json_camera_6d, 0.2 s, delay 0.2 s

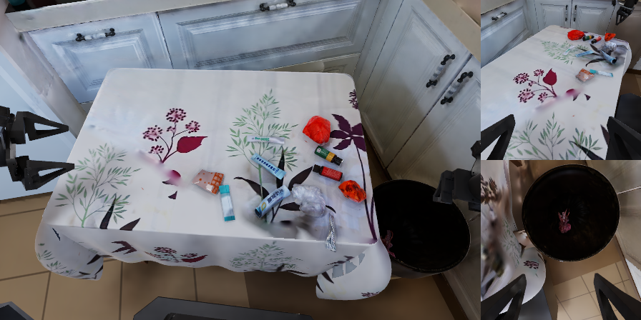R 479 93 664, 3 40 91, 96 24 -13, 74. L -354 -26 600, 85 -11 52, 40 77 -49, 99. Base. Camera 677, -4 -53 -85
{"right": {"position": [0.479, 0.093, 0.664], "rotation": [0.276, -0.882, 0.382, 0.961, 0.243, -0.134], "gripper": 0.074}, "left": {"position": [-0.354, -0.026, 0.600], "rotation": [0.348, -0.624, -0.700, 0.398, 0.774, -0.492], "gripper": 0.099}, "base": [0.000, 0.000, 0.000]}

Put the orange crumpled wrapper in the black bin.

{"right": {"position": [0.478, 0.091, 0.663], "rotation": [0.275, -0.884, 0.379, 0.961, 0.243, -0.132], "gripper": 0.074}, "left": {"position": [-0.354, -0.026, 0.599], "rotation": [0.347, -0.623, -0.701, 0.397, 0.775, -0.492], "gripper": 0.099}, "base": [0.000, 0.000, 0.000]}
